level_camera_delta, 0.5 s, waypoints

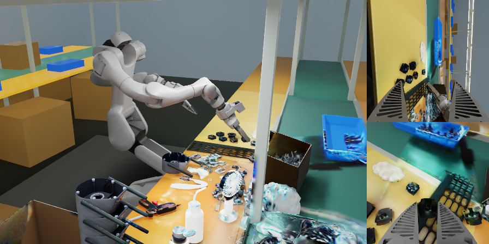R 339 736 1765, 59 79 16, 27 -1 -96, 46. L 100 621 2020, 87 38 -31, 35 -93 -14, 119. Camera 813, 0 34 94, 100 0 0

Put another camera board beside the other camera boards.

R509520648502505498490
